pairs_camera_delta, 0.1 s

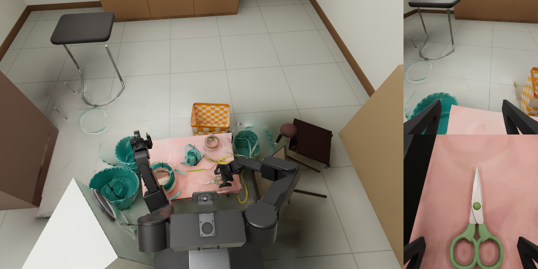R 104 282 1424, -59 56 58, -25 -81 53, 95. L -342 7 1284, -22 -62 75, 97 -21 11, 63. Camera 1383, -3 -54 -84

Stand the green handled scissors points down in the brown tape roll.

R: position x=+7 y=+2 z=+14 rotation rx=-0.4 ry=+0.5 rz=+1.5 grip=+1 | L: position x=+0 y=+0 z=+0 grip=+1
